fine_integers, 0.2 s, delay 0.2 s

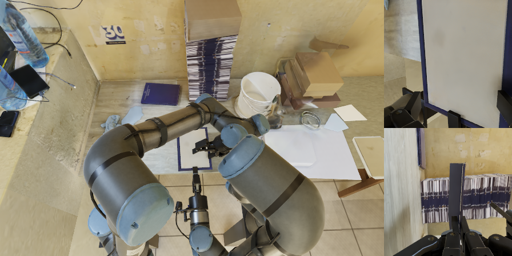R 200 -16 123, 100 6 5, -5 -1 100, 4. L 257 -41 154, -2 65 -76, 3 -76 -65, 87. Camera -132 14 1024, 51 -2 -86, -2 -100 1
19991,-1570,12318,11469,12131,12793,373,25664,-4053,15360,-24313,-509,76,8719

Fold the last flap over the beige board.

20012,-1610,12380,11455,12128,12783,0,25600,-4058,17077,-24344,-496,32,8700
